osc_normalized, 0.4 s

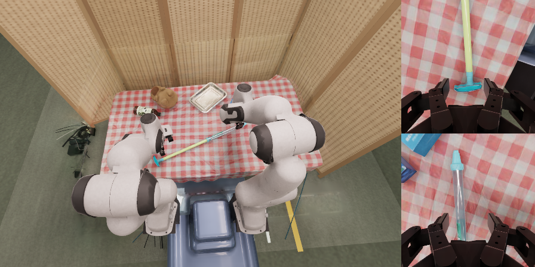R 460 -194 140, 0 -1 -100, -93 -37 0, 59. L 293 248 138, -1 0 -100, -93 -36 1, 52. Camera -187 18 1212, 48 0 -88, -1 -100 -1

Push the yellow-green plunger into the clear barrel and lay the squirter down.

[0.031, 0.015, -0.118, 0.001, 0.001, 0.023, -0.30, -0.005, -0.005, -0.115, -0.001, -0.001, 0.028, -0.13]
